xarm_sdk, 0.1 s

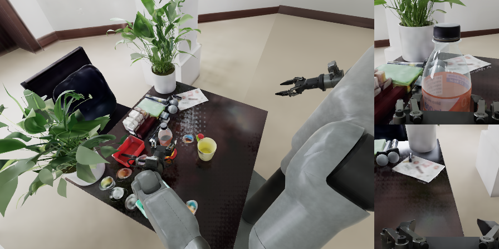R 286 -341 236, 77 20 -60, 25 -97 -1, 89. L 502 239 141, 62 -72 -31, -76 -65 -1, 63. Camera 84 484 848, 45 -41 -79, -68 -74 0
right.set_servo_cartesian([286.1, -340.9, 235.5, -179.1, -53.0, 13.6])
right.set_gripper_position(850)
left.set_servo_cartesian([502.3, 239.2, 141.4, -178.5, -71.9, -51.3])
left.set_gripper_position(594)

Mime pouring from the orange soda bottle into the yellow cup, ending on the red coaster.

left.set_servo_cartesian([502.2, 238.0, 140.1, -179.5, -72.1, -50.3])
left.set_gripper_position(205)
